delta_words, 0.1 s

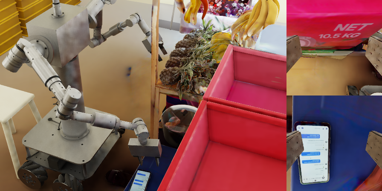R 32 1349 1261, 19 98 9, 96 -17 -23, 78. L 121 1138 1975, 54 82 -21, -40 2 -92, 78. Camera 1849, 0 59 81, 100 0 0

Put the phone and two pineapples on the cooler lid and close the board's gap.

R left 6 down 40 away 39 tipaway 1 cw 2 tipleft 5
